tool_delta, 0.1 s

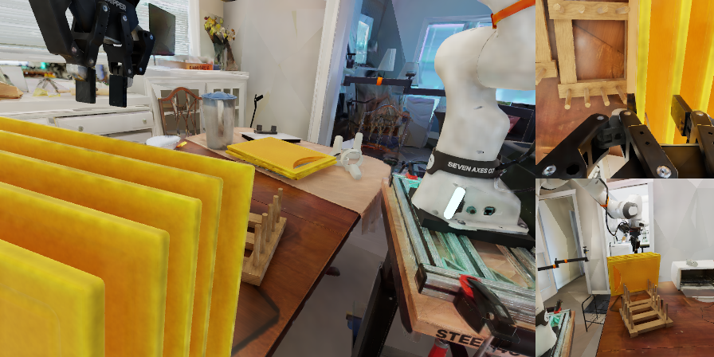R -193 51 323, -7 98 -20, -31 -21 -93, 38. Camera 420, 3 41 91, 100 -7 0

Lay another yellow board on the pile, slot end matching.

R482502539501501500499
